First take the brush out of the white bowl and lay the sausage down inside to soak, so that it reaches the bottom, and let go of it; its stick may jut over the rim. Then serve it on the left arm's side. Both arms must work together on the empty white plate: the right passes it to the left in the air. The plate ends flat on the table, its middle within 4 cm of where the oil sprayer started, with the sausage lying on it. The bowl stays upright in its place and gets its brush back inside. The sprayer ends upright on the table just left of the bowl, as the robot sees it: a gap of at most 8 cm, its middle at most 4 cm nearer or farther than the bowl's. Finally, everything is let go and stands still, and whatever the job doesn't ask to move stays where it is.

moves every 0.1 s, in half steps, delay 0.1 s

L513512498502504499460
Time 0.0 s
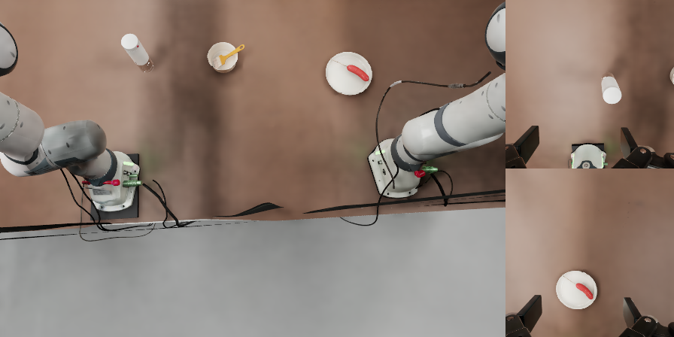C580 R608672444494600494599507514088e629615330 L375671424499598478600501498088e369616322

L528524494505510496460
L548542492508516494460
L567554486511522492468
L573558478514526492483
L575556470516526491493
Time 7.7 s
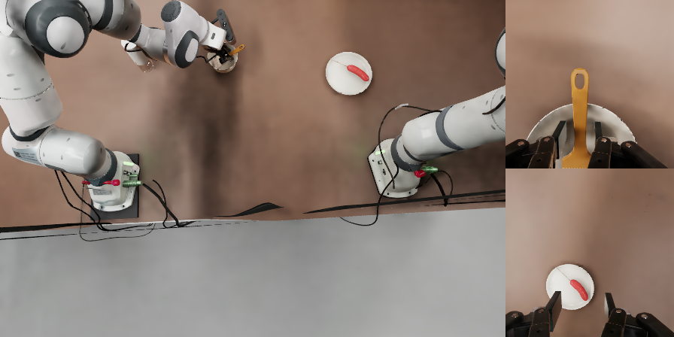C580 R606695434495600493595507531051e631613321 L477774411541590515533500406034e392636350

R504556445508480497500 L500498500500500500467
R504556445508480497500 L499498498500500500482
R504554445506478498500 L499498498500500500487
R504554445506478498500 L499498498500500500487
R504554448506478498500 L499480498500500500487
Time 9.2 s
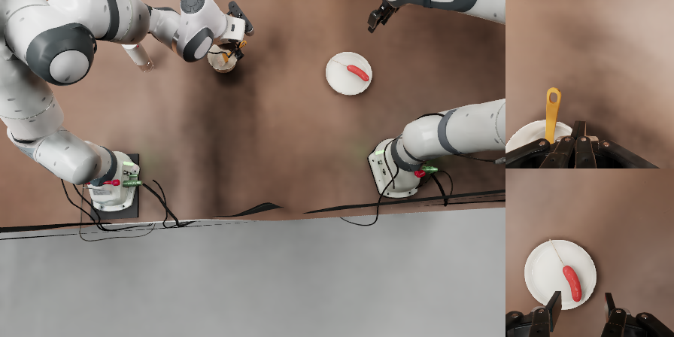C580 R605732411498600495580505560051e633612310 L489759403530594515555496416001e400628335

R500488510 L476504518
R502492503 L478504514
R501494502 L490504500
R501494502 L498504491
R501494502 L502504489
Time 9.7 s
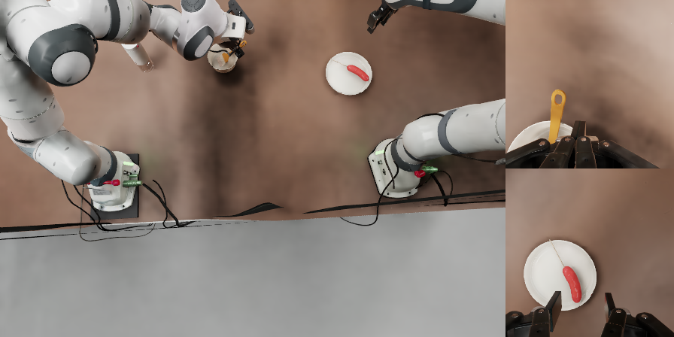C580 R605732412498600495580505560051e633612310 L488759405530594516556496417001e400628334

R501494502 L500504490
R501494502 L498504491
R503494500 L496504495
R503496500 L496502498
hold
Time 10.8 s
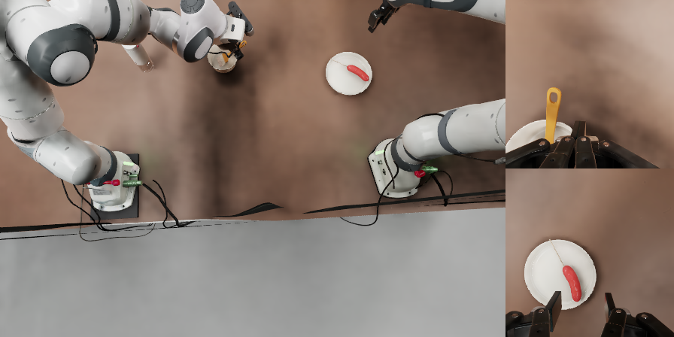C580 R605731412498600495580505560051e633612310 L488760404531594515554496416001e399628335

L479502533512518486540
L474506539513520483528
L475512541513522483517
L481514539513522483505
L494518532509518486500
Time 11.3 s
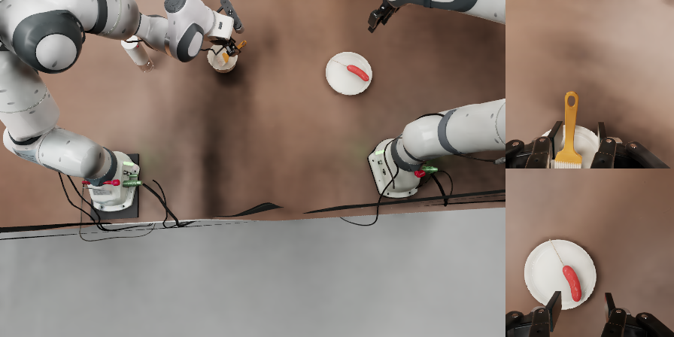C580 R605731412498600495580505560051e633612310 L483759410541589518543499410042e393629341

L505522526508514487500
L515526517503508490500
L524528509501506494500
L529528506
L533524508
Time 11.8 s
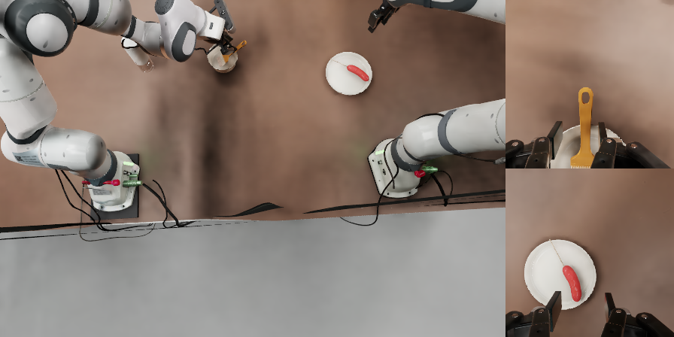C580 R605731412498600495580505560051e633612310 L481762414547586519537500407043e387633349

L534526512
L533528515
L530532518
L529534519
L523528518
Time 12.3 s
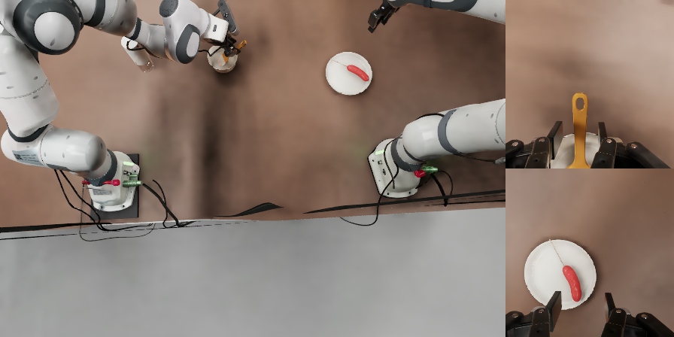C580 R605731412498600495580505560051e633612310 L484765414548586518536499407043e388636351

L519522516
L516516515
L515512514
L514510512
L513510511
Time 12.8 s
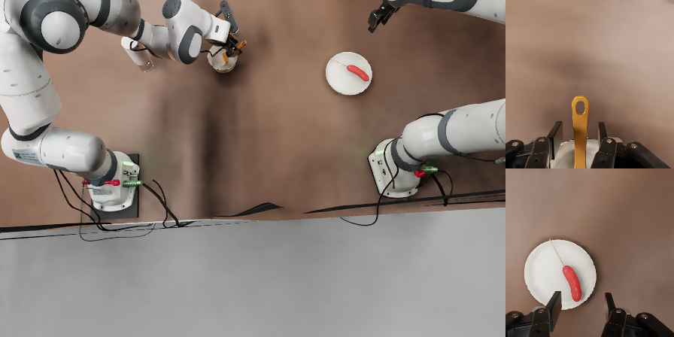C580 R605731412498600495580505560051e633612310 L486767415548586518536499407043e390638353

L509508506500500500460
L505506504499498498460
L501502502499498498460
L499498498499498498474
L497496500500498500484
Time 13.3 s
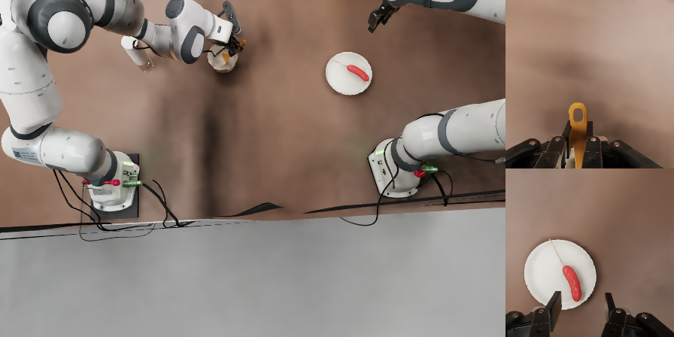C580 R605731412498600495580505560051e633612310 L487769416549585518535500406017e391640354

L496496498500498500484
L496496498500498500484
L496496498
L496496498
L496498498
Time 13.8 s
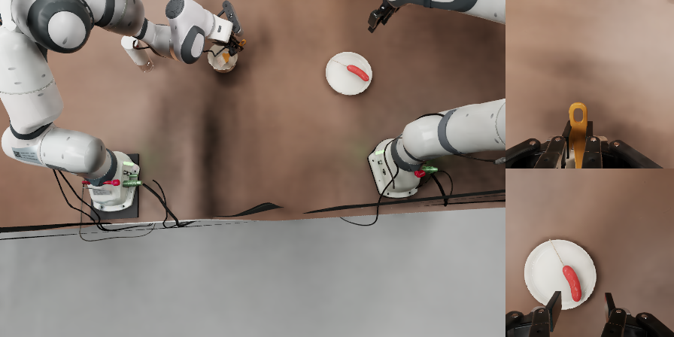C580 R605731412498600495580505560051e633612310 L488769417549585518536500407017e391639354

L495498496
L495480496
L495462496
L495436496
L495412494
L493400488497500502490
L489396481495498506490
L499422468488484514490
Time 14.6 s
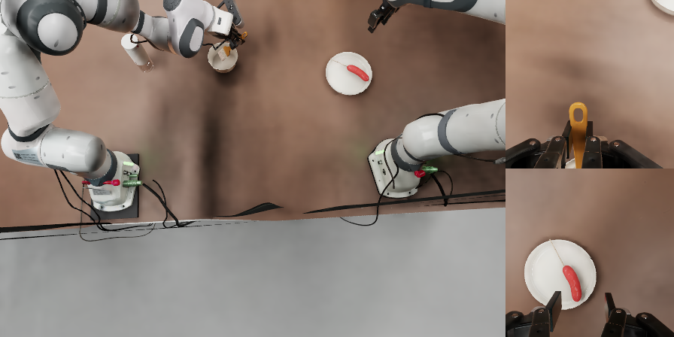C580 R605731412498600495580505560051e633612310 L489758419550584520537500407017e390635350

L511450455481472519490
L533484444479464523490
L553502441481462521490
R498514491500496500500 L564518445483462520490
R497530480502492499500 L564530453483464520490
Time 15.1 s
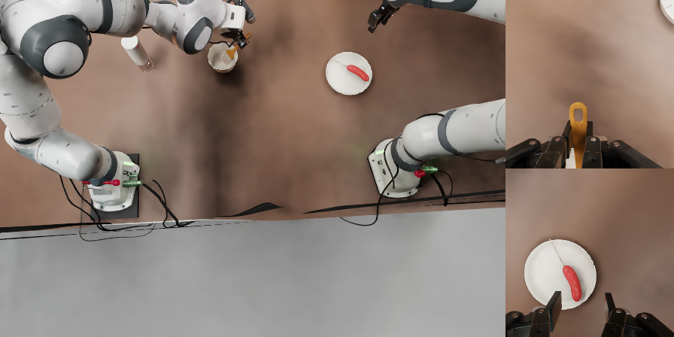C580 R605732411498600495580505560051e633612310 L494752411538591520554496416017e398629337

R499546468503486500500 L562540462483466520490
R500558463504482499500 L562548469481466519490
R502562459506478498500 L565556474483466517490
R502562459507478500500 L568562475484466519490
R503562460507476500500 L570566474484466519490
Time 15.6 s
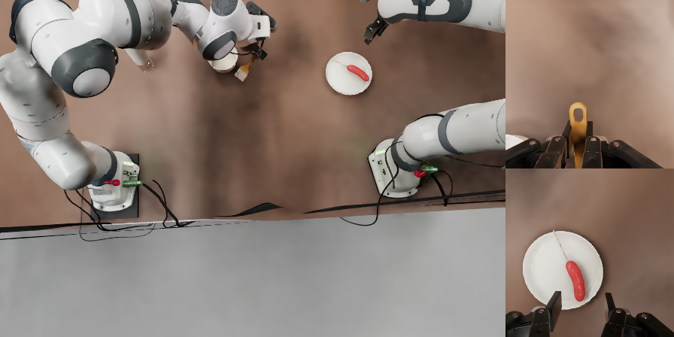C580 R604741405498600494576505565051e633612310 L505758400524596516573493432017e411632331

R504562462507476500500 L570566474483466520490
R505560466506476498500 L567568476483466520490
R504556472506478498500 L559564482484470519490
R503548480506482498500 L547556490489476515490
R502544486506482498500 L536550496489480513490
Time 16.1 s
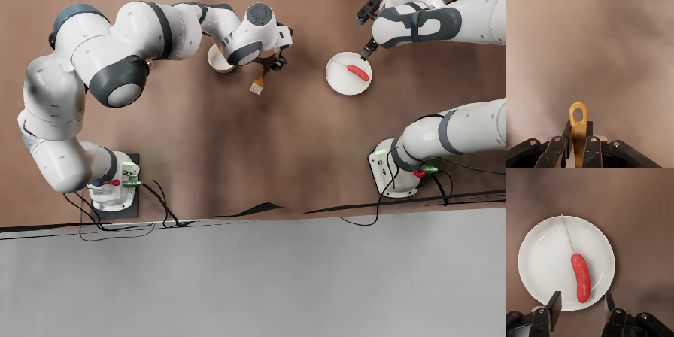C580 R605752398499600497568503573051e632612311 L515769393510599510587496450017e422642331

R503540490504484499500 L526544498491482512490
R502536493503484498500 L519538499490484510490
R502532496503486498500 L518532497492486509490
R500522500503488498500 L516522495492492506490
R501520502504490499500 L514520495494496505490
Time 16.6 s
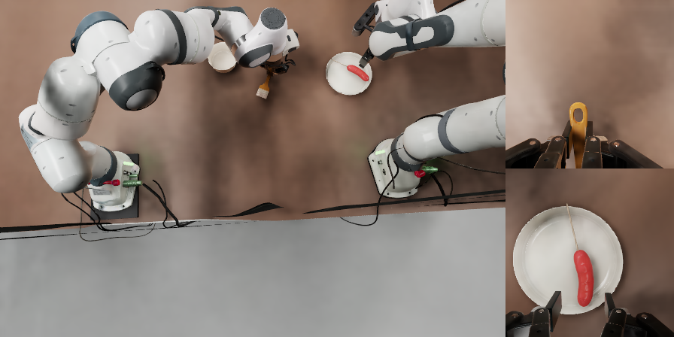C580 R605758395499600498564502577051e631612314 L518776393504600507592499460017e428650333

R501518502504490499500 L512520493495498504490
R501520502504490499500 L510520493495498504490
R500522500503488500500 L510522493495498504490
R500520500502490499500 L510520493494498502490
R501516502502492499500 L510516493
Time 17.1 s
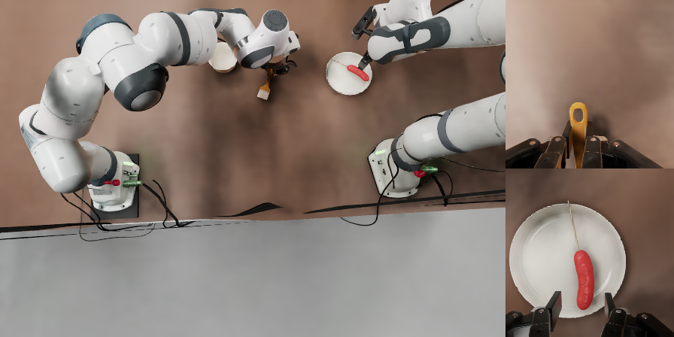C580 R605761394500600498561502579051e631612316 L518778393503600507592500461017e429652334

R501510504503492500500 L511512495
R499506506503492500500 L511508495
R501504504503494500500 L511506495
R501504504503494500500 L511506495
R501504504 L511506495
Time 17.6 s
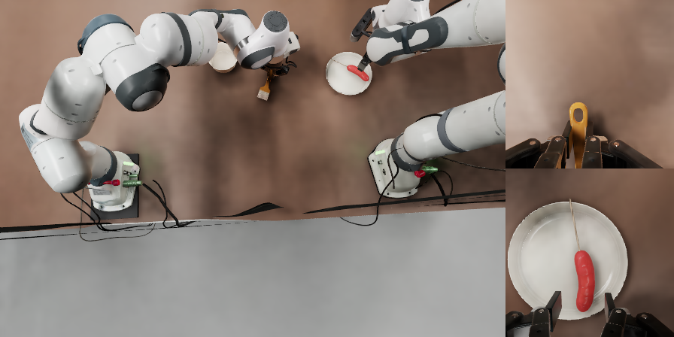C580 R605762394500600499560501580051e630612318 L518779393503600507592500462017e430653334

L508506494
L506506495
L503504498
hold
hold
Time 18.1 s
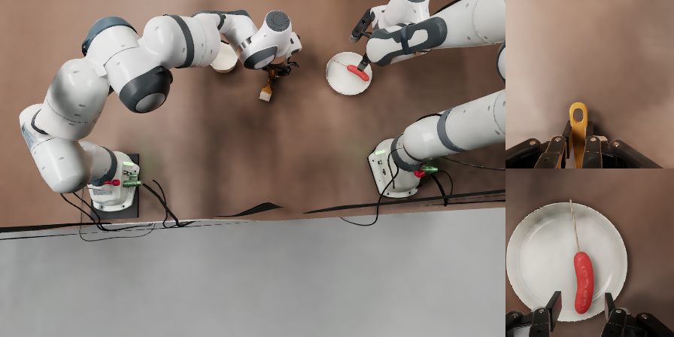C580 R605763395499600499558501581051e630612318 L520780392503600505593499463017e431654333

hold
hold
hold
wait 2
R503516500502500499494
R502534499502500499494
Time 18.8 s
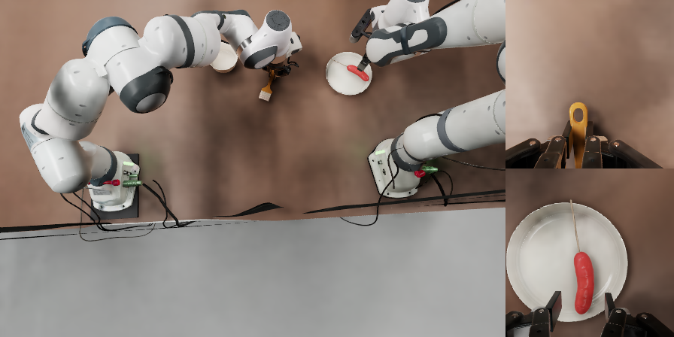C580 R605763395499600499558501581051e630612319 L520780392503600505592499462017e431655333

R500554497499500498494
R500568497
R500568500
R501564502
R501552504
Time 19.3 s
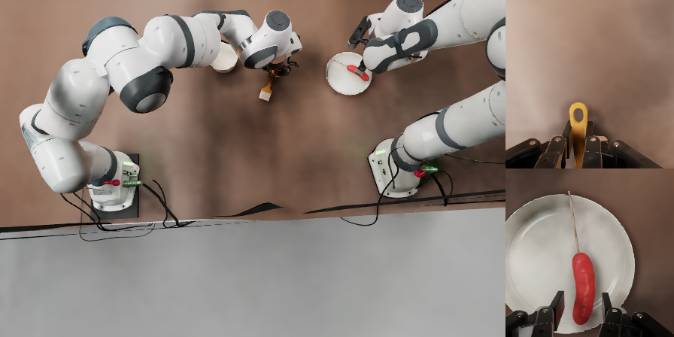C580 R605772394500600500557500582045e627614327 L520780392503600505592499462017e431655334

R499542508
R497524510
R497512512
R497504512 L497500500500500500516
R497500512 L497500500500500500516
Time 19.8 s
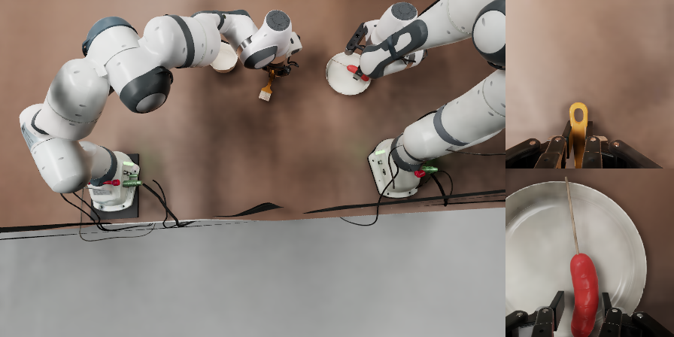C580 R605778393500600499557501582045e624616334 L520780392503600505592499462017e431655334

R497500510 L497500500500500500516
R499500508 L499500498500500500508
R498500507
R498502504 L502498496
L502498496
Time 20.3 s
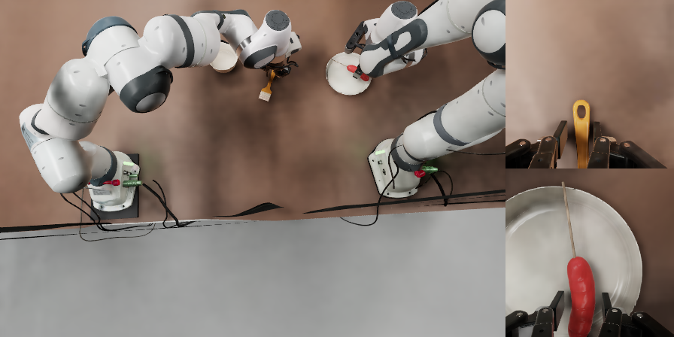C580 R605778395500600500557500582045e624617335 L519780393502600504592500462032e431655334

hold
hold
hold
hold
L502482496
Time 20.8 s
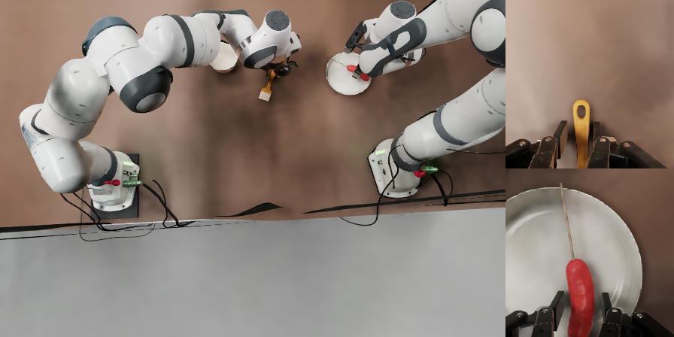C580 R605778395500600499558500581045e624617336 L519780393502600504592500462032e431654334

L500466497
R502498499500500500460 L489448498
R502498499501500502460 L476434501
R502498499501500502460 L456428500500498503540
R502498499501500502472 L438430501500498503540
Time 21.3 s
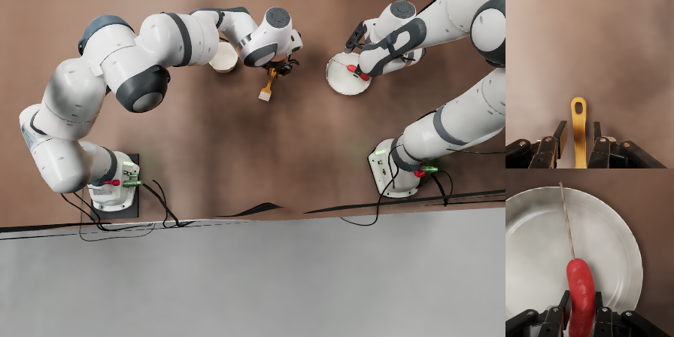C580 R605778395500600499558501581027e624617336 L520776392503600505592499462033e429652333

R500498500501498502474 L422436505500496503540
R500498500501498502475 L413444507500496503540
R500478500501498502475 L409452507500496503531
R500460500 L409456507500498503519
R488436501503504500490 L409458507500498500507
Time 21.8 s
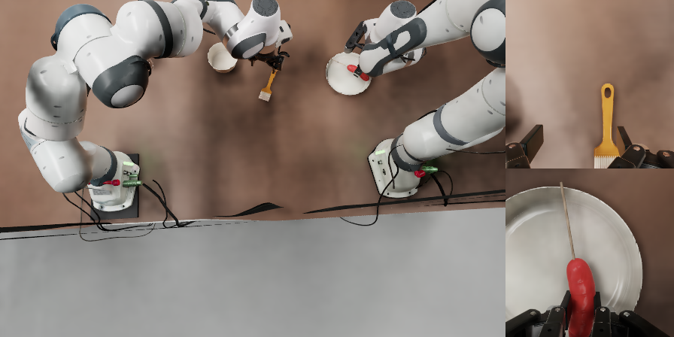C580 R605778395500600499558501581025e624617335 L509766393502600503593499464085e422641331

R474416502504510502490 L412460508
R448416503508516504490 L413460510502496499500
R425426503509520506490 L414462508
R408446500509520506490 L417462509
R399464497506520505490 L418462510
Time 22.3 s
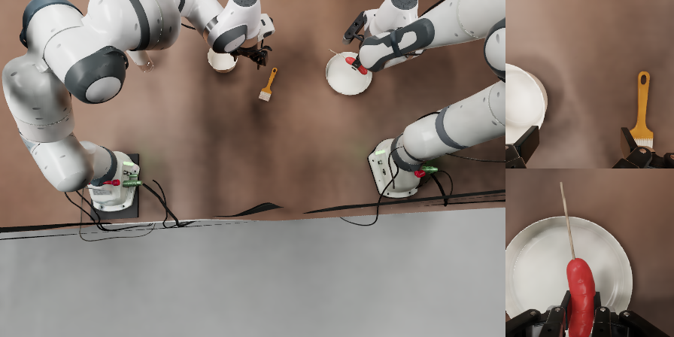C580 R598768397499600503563498578025e626614325 L493761394501600502594500465088e413633329

R396476500505520504490 L417460512503496498500
R396480504505520504490 L417460512
R397484509505518504490 L417460512
R398490510505518504490 L417460512503496498500
R398496513504518502490 L418460513
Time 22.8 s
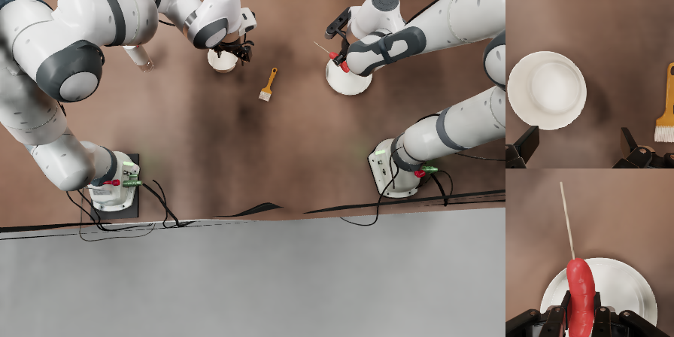C580 R580762397496600508572497569025e624613323 L479756395500600501594500466088e404626327

R395500513504518502490 L418460513
R393502514504516502490 L419458512502496496500
R393502514502516503490 L419458512502496496500
R393502514504516502490 L419458512502496496500
R395502515504518502490 L420458509502496496500
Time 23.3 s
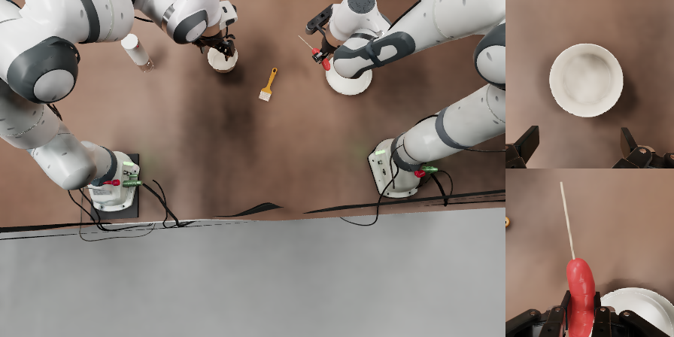C580 R563760399495599513579496561025e619615326 L464751397500600501595500468088e396621323

R392502515504518502490 L420458509
R392502515504518502490 L422458508503496498500
R392502515504516502490 L420458506
R392502515506516501490 L419458508502496499500
R393502514506518501490 L417458509
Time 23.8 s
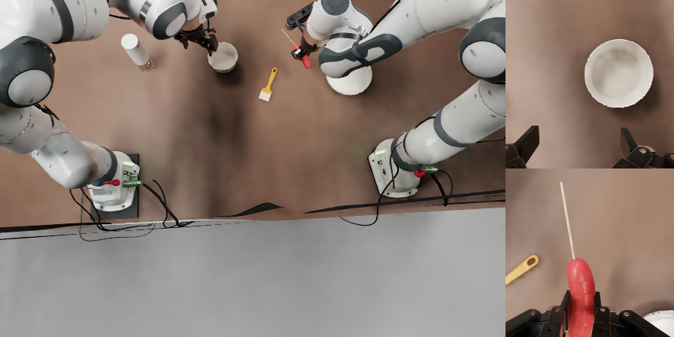C580 R545759401494598517585497552025e614617331 L451746398501600501595500470088e387617318

R395502515506518501490 L414456508500496500500
R394502518506518501490 L414456508
R395502520507518500490 L416456507502496499500
R395504523507518500490 L416456507
R395504523507518500490 L416456507502496499500
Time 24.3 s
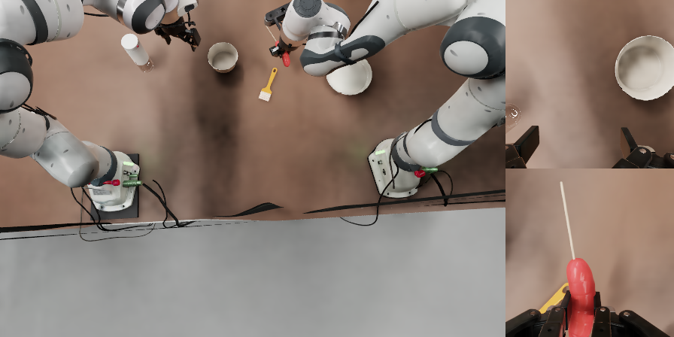C580 R527757402493598521591497542025e607621336 L437742400501600501596499472088e380614313

R394504521508516501490 L414456508
R395504523508516501490 L414454508501496502500
R394504521510518500490 L414456508
R394504521510518500490 L413456510
R392502522510518500490 L413456510
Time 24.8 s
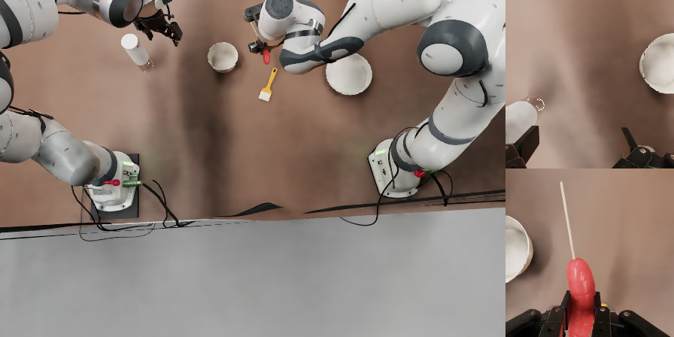C580 R509755404493597525595498532025e598626339 L423737401502600500597498474088e373613308

R391502523510518500490 L413456510502498503500
R391504523510518500490 L413456510
R391504523512518499490 L413458510502496503500
R389508524512518499490 L413464510
R392510522513518501490 L414468508
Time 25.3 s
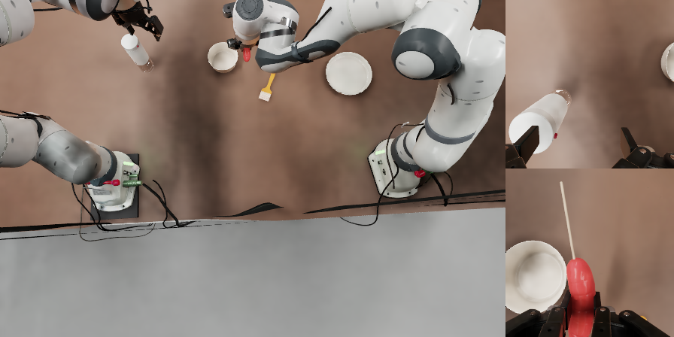C580 R491754406495596528598499521025e588633341 L408732402501600499597499475088e368612303

R415512520512514499490 L433474507503498500500
R427518519512512499490 L444480504
R437520516512512499490 L452484506501498502500
R443520517512512499490 L456488505
R448518513510510500490 L459488505
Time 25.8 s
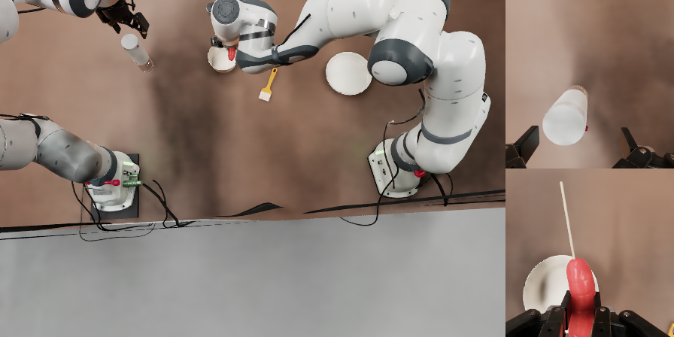C580 R479755408496595531599500512025e579641342 L399730403502600499597498477088e365612301

R455514510509506498490 L465486506
R464516509509506498490 L470490507
R473518507509506498490 L475492506504498502500
R476520505510506497490 L475496506
R478522504510506497490 L476498508
